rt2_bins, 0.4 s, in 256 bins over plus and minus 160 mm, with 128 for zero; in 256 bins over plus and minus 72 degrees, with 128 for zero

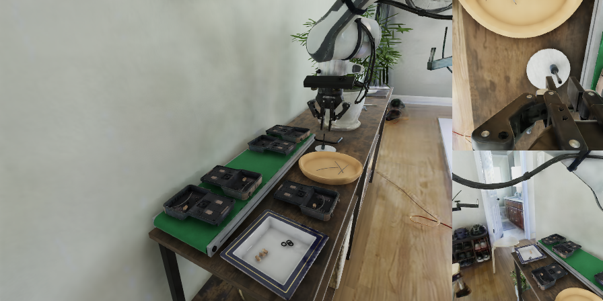R 574 -367 91, 0 2 -100, 100 3 0, 21. Camera 380 463 390, 55 -73 -42, -82 -57 -7

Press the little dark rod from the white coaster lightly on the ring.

0 128 128 129 128 129 128 197
